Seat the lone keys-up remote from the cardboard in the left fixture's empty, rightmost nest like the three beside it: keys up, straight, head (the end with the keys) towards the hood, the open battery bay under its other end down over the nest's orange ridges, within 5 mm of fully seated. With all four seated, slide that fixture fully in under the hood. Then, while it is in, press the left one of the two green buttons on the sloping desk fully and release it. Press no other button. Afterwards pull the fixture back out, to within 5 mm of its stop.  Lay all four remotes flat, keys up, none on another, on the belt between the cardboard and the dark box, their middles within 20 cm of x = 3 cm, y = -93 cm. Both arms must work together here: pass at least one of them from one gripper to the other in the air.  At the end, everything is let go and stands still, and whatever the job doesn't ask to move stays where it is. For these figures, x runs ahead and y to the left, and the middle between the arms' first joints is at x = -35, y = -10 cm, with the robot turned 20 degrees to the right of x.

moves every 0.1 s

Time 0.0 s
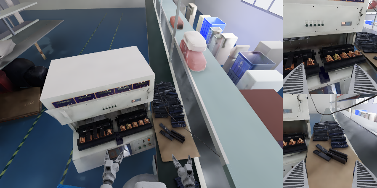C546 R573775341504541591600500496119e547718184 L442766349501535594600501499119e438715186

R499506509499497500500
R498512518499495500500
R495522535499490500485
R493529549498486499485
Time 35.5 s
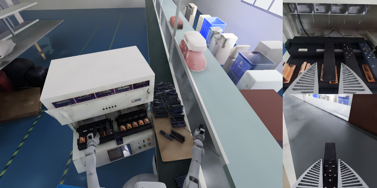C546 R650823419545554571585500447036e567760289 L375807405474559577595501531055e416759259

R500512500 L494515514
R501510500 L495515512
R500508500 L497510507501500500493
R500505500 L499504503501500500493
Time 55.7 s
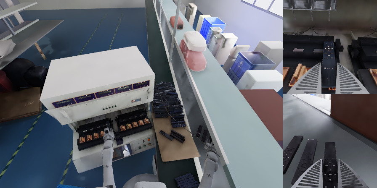C546 R671826392545556570585498447040e576764271 L407811420475557578595499531036e431764270

R498502500500500500510 L498502498499500501465
R498502500 L498502498499500501465
R498502500 L499502498499500501465
L499502498
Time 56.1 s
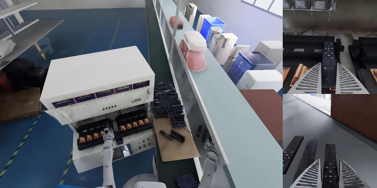C546 R671826392545555570585498447045e576764271 L407811420474557578595500531036e431764270

L500502499
R497492496 L500497499
R495483492 L500493499
R483473488500497501500 L500485499
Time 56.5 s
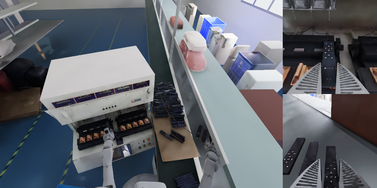C546 R669821391545555570585498448045e575764268 L407810420475558577595500531036e432764270

R471469486500495501500 L500477499
R451478493500490500505 L509474488
R437490499501486501505 L519475477
R429496502501483501506 L530485470502506502490
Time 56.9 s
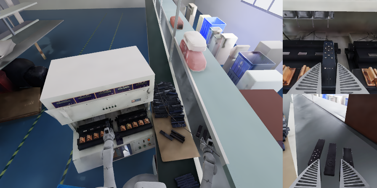C546 R648813391533554577592499461049e572766258 L412800414475557578595501530036e432764265

R431496502501483501500 L534491470504512505490
R430494504501483501505 L535498473507520509490
R430493504501484500500 L535502478508525512490
R430493504502483500505 L534507477509527515490
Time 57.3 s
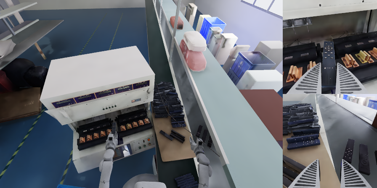C546 R619810394513553583599500484054e572765248 L427799404493546588599512502036e421760246

R432493504502483500500 L538507478509528516490
R433493504501483500506 L540508476509530515490
R432492504502483499500 L541507477509530515490
R432491501503482498505 L540506477510530515490
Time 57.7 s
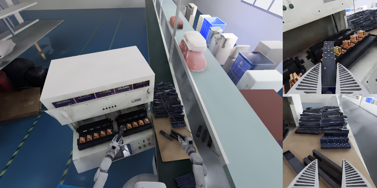C546 R590808397493551586600500509060e574764244 L443802395522535591588534466036e406749237

R432492497504480497500 L542505478510530514490
R433493492506478495500 L541505479510530514490
R433493488508476494500 L542504479510530515490
R435495482510474492500 L541501481511530515490
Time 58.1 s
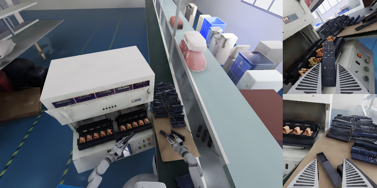C546 R562804395468544584591490539061e579762239 L460806385552531579558555440036e396742244

R435496478511473491500 L541499482511531514490
R438497473513472490500 L538498484510529513490
R441496469515471489500 L536497486510528513490
R444497466515470488500 L530497489509523510490
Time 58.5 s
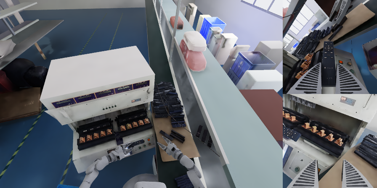C546 R535803384442536573566468568061e588759237 L475808376574534558520571432036e392739258

R447497465516470487500 L523495493508518508490
R449495467517471487500 L520495494506514506490
R449494468517471488500 L517495494505512505490
R449497476517474489500 L510496497504508503490
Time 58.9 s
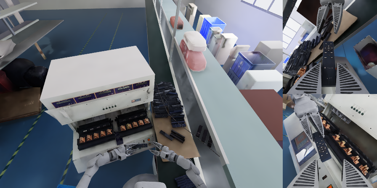C546 R512803370422535552526443577061e594758244 L482808373581537546501576435036e391738266

R451500485517477489500 L504496500502503501490
R456503500516484491500 L501496500
R462504513514490493500 L501497499
R472503515510495496500 L501498500
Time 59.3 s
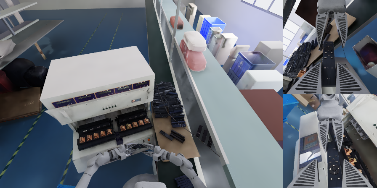C546 R495807369417537542502427568061e591760254 L482808373581537545500577436036e391738267

R480500514507497498500 L501498500
R490500508504498500500 L501498500
R497497505 L501498500
R500498502
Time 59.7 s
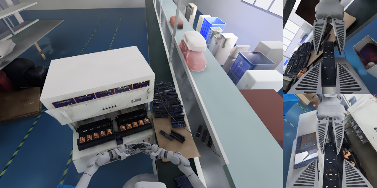C546 R492807372417536542500423564061e589762258 L482808373581537545500577436036e391738267

hold
hold
R500500502500500499486
R500502503500499498486
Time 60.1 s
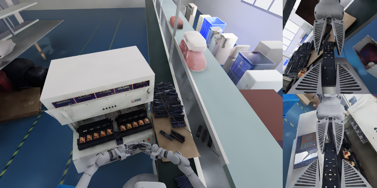C546 R492807372417536542499423564051e588762259 L482808373581537545500577436036e391738267

R501502503500499498460
R501501503500500499460
R501500501500500500466
R501501501500500500466
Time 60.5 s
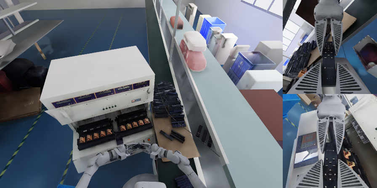C546 R492807373417537541498423564035e588762260 L482808373581537545500577436036e391738267

R501501501500500500466
L500500500500500500521
L500500500500500500521
R510500501 L493496495500500500520
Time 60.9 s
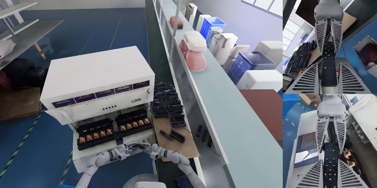C546 R492807373417537541498423564035e589761260 L482807373581537545500577436053e391737266

R519498501 L486492490
R538496505497504502490 L479488483
R551496507494508504490 L476487479
R554500511489516508490 L475488477
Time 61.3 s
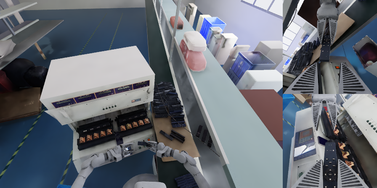C546 R509804377419535547508427568035e594759257 L473802368581537545500577437055e386732262

R550503514485522511490 L476488477
R547505516482526513490 L481490480
R544504517482527514490 L485493483
R543504517482527514490 L493496491
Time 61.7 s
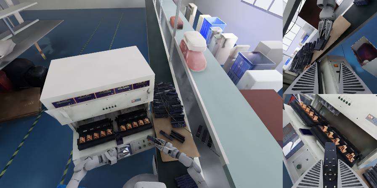C546 R529804385434534567546448572035e593759245 L465798362581537545500577436055e383725257

R544503518482527514490 L498499496
R548503517483527514490
R550503516484527514490
R556503513485528513490
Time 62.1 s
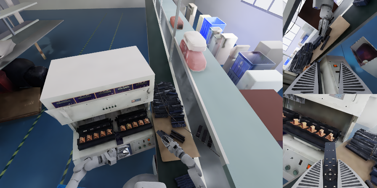C546 R550805393456539581579475556035e586760239 L465798361581538545500577436055e383725257

R560503510486528512490
R563504505488527511490
R564504502489525510490e475507502
R564505498492522508490
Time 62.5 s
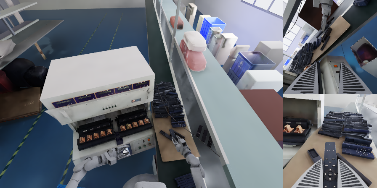C546 R578806394481548586597495524035e578762238 L465798361581537545500577436055e383725257

R564504497494521506490
R564504493496519504490
R564503490498518503490
R564504488498517502490
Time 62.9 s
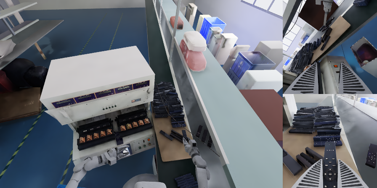C546 R605808390502552585600500497035e573764240 L465798361581537545500577436055e383725257

R563506486498516501490
R564506486499515501490
R564506487499515501490
R564506487499516501490
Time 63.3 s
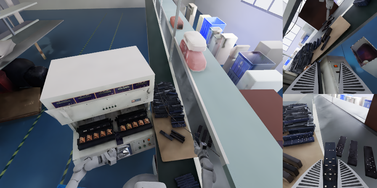C546 R632810384521554582597500475035e572764243 L465798361581537545500577436055e383725257

R564505487499516501490
R564505487499516501490
R564504488499515500490
R560508494500513501490
